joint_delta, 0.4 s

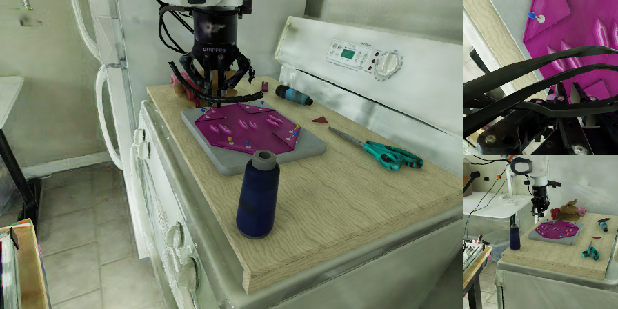R joints 15 -10 -10 -129 2 122 136, 499 57 156, 4 5 -100, 75 -67 -1, 14. Camera 217 -372 348, 52 67 -53, 81 -59 5

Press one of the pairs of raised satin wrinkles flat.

R507583510523485533508499
